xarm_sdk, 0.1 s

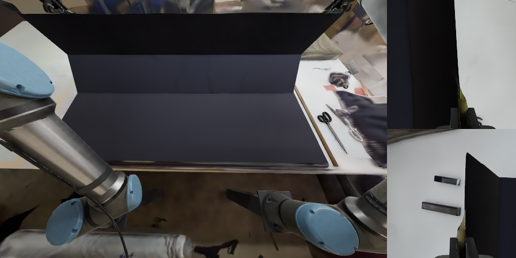R 856 -618 419, 58 -16 -80, -82 -6 -58, 9. L 849 632 423, 58 16 -80, 81 -4 59, 9. Camera 122 1 650, 43 2 -91, 2 -100 -1
right.set_servo_cartesian([856.4, -617.7, 418.6, -144.3, -9.5, -92.3])
right.set_gripper_position(89)
left.set_servo_cartesian([849.1, 632.1, 423.1, 143.7, -8.7, 93.4])
left.set_gripper_position(87)

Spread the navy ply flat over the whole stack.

right.set_servo_cartesian([800.6, -619.6, 473.8, -146.9, -8.7, -91.9])
right.set_gripper_position(0)
left.set_servo_cartesian([794.1, 632.1, 476.7, 146.5, -7.9, 93.0])
left.set_gripper_position(0)
